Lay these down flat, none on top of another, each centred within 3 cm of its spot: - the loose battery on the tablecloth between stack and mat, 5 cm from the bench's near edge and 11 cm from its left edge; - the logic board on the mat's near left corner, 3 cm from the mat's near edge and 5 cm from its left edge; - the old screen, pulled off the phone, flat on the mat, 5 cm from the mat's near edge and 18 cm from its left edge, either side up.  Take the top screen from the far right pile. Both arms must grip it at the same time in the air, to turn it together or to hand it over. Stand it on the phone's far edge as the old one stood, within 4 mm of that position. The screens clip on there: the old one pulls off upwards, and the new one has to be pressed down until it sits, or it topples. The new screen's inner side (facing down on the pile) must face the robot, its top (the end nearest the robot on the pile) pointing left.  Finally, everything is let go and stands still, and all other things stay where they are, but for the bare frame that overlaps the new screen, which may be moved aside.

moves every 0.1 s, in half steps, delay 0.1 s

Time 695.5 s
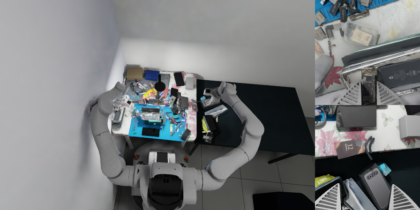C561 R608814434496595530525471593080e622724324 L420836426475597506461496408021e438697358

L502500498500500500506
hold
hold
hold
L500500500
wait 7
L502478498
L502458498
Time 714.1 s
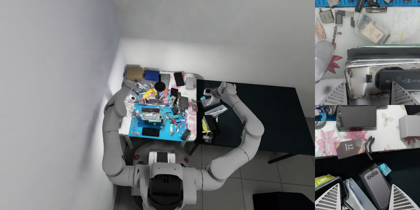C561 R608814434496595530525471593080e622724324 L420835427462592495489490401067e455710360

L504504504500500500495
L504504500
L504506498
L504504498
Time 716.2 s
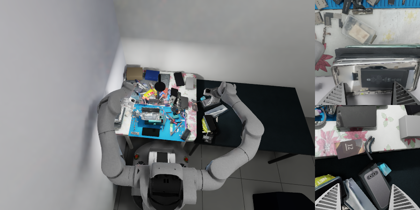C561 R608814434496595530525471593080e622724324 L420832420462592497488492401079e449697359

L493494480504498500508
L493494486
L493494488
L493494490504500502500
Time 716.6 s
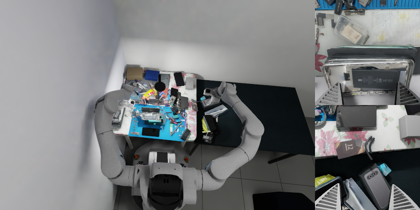C561 R608814434496595530525471593080e622724324 L420831416463593498488493401088e446693358

L495494492
L495494492
L493496492e478492496
L494496494e480496495
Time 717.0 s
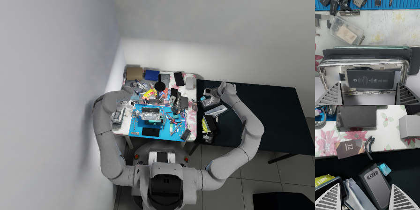C561 R608814434496595530525471593080e622724324 L420831414462593500487495401088e444690357

L492498495
L494498498
L494498502
L494498502
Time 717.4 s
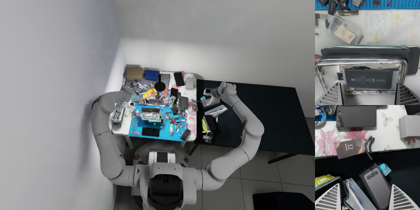C561 R608814434496595530525471593080e622724324 L420831413462593499488494401088e442690357

L496496502
L496498502
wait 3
L498502500
L498506500
L498510500
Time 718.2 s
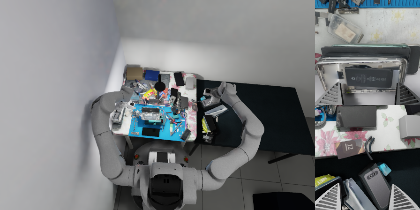C561 R608814434496595530525471593080e622724324 L419831413462592499488495401088e442690357

L498512502
L500512502
L502510502
L502508502
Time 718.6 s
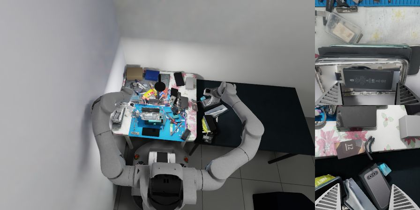C561 R608814434496595530525471593080e622724324 L418833413462592499489494401088e442692357

L502508504
L502508504
L504508504
L504508502
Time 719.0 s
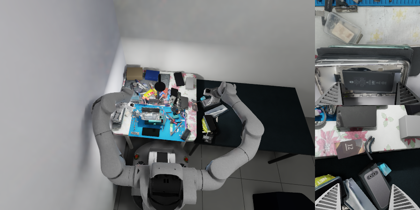C561 R608814434496595530525472593080e622724324 L418834413461592499489494401088e442693358

L504508502
L504508502
L502508504
L500500500
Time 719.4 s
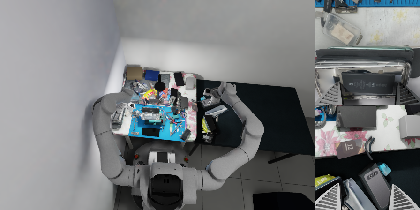C561 R608814434496595530525472593080e622724324 L418835413461592499489495401088e442694358

L500500500
L500498500
hold
L500500502
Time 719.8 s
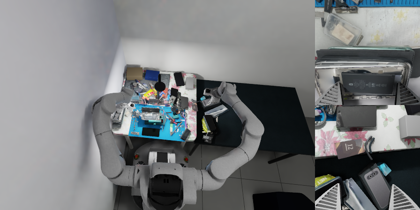C561 R608814434496595530525472593080e622724324 L418835414462592500489495401088e442694358

L500502500
L500502500500500500495
L500502500500500500495
L500502500500500500495
L502502500500500500495
L502502500500500500495
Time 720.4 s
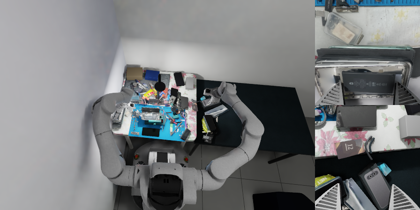C561 R608814434496595530525472593080e622724324 L418835414461592500489495401080e442694358

L502502500500500500495
L500502500500500500495
L500502500500500500495
L502502500500500500508
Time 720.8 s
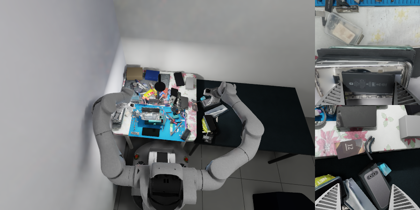C561 R608814434496595530525472593080e622724324 L418835414461592500489495401079e442694358

hold
hold
hold
L502480496
L504460496
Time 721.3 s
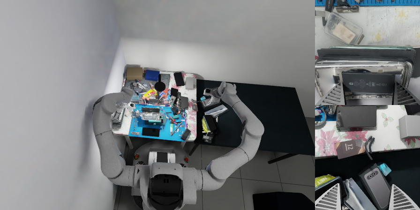C561 R608814434496595530525472593080e622724324 L419834413461592500488495401079e442692357

L518462475502498500500
L533474452504496500500
L529484458
L531488460504496502500
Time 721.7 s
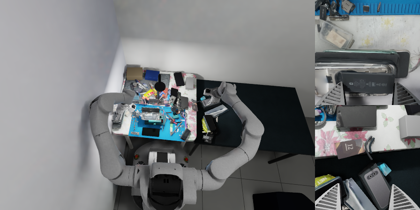C561 R608814434496595530525472593080e622724324 L422830407462592500489496401079e441686356

L539492449504496502500
L540494441
L536500443504498500500e482496495
L538508443506496500500e482506499
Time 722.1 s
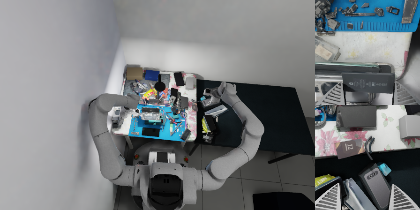C561 R608814434496595530525472593080e622724324 L430829398461592502490498400079e440683354

L524512448
L513534461
L508550473
L504546474
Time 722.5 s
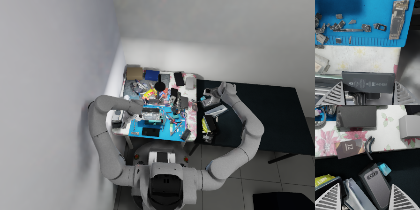C561 R608814434496595530525472593080e622724324 L436835389462592504491501400079e438686355

L499540486
L498536494
L498532496
L500526498
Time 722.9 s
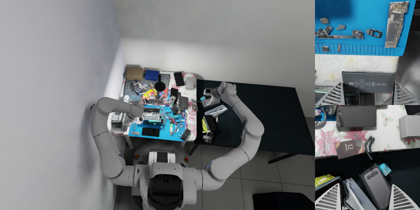C561 R608814434496595530525472593080e622724324 L435842387461592503492500400079e439693357

L500522500
L502518502
L504514502e516506505
L504512504e518504503
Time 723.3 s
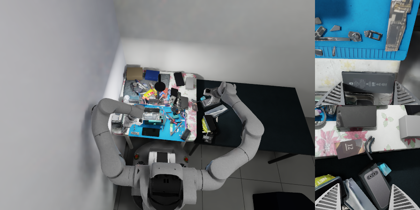C561 R608814434496595530525472593080e622724324 L435846387461592503492500400079e439696358

L502508504
L500508502
L500512496
L500508496500498502514
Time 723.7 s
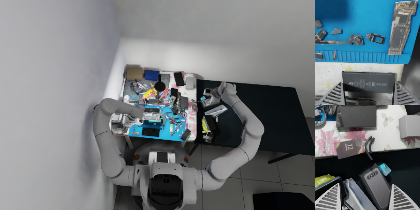C561 R608814434496595530525472593080e622724324 L435848388461592503492500400079e441696358

L500502498500498500509
L500498500500500500505
hold
hold
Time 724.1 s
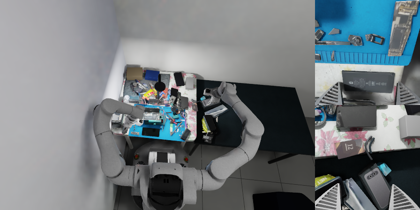C561 R608814434496595530525472593080e622724324 L435848387461592503492500400088e441695358

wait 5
L508466497
L514434497
L522416494
L530416492
L531418488
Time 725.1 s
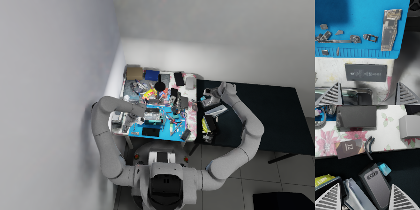C561 R608814434496595530525472593080e622724324 L440835385461592503492500400088e441687356

L531418488
L520448495
L504480500e512482495
L498496496e510494499
